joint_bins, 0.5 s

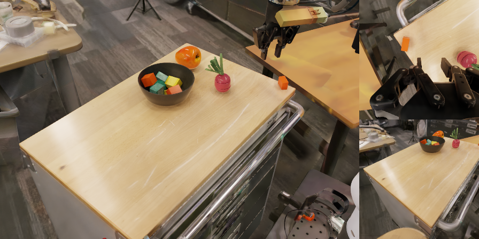R joints -18 5 -21 -120 4 124 -10, 440 -346 123, 1 2 -100, 51 86 2, 44. Camera 56 544 686, 48 -58 -66, -77 -64 0

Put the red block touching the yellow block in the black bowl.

122 134 123 121 131 139 135 127
